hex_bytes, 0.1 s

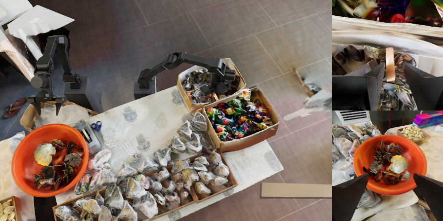R -619 1281 647, -3 64 -77, -100 -1 2, 85. L 287 1429 858, 11 99 -14, -87 3 -49, 34. Camera 1558, 0 89 46, 100 1 0

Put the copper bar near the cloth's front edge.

8008008008008008000377FD8058037EF800801977
